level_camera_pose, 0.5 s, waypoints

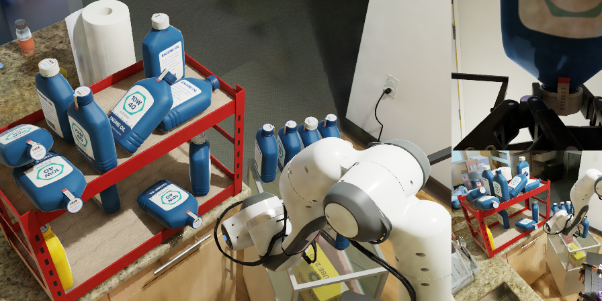R 301 1175 986, 87 8 48, -49 4 87, 42. Camera 1315, 0 72 70, 100 0 0
R575794496587508548451504587042

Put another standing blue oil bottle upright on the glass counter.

R596804519598505517483500599002
